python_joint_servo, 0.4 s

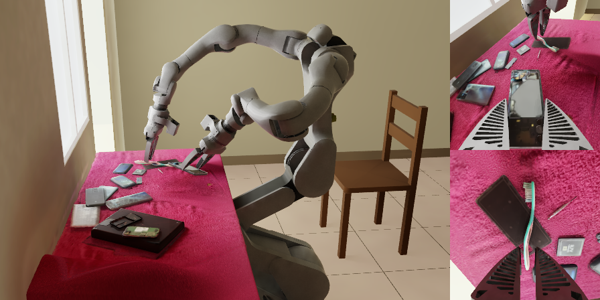R joints 20 -24 -146 -63 -6 28 36, 658 -261 34, 26 -9 -96, 34 94 1, 27. L joints 27 60 75 -140 -89 53 44, 480 20 101, 56 -36 -75, -74 -62 -26, 70. Camera 541 1783 808, -10 -93 -34, -99 11 0
right.servo_j([0.350, -0.419, -2.544, -1.100, -0.113, 0.483, 0.623])
right.gripper.move(0.027)
left.servo_j([0.478, 1.046, 1.303, -2.436, -1.553, 0.924, 0.775])
left.gripper.move(0.070)

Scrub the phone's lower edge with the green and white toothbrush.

right.servo_j([0.330, -0.416, -2.545, -1.094, -0.118, 0.468, 0.614])
left.gripper.move(0.029)
